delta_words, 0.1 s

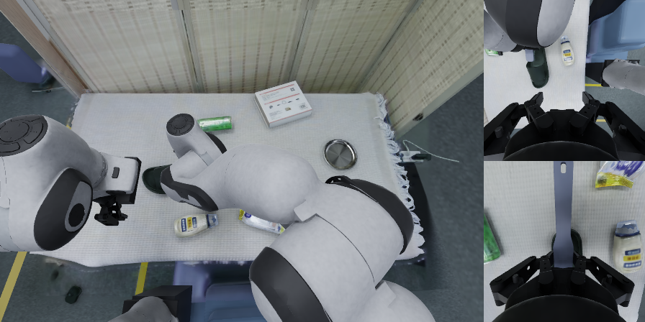R -138 825 295, 0 100 -1, -4 -1 -100, 32. L -279 597 139, -1 100 -2, 0 -2 -100, 85. Camera 903, 2 93 38, 100 -2 0

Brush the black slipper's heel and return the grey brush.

R right 1 down 2 near 1 tipaway 0 close 32
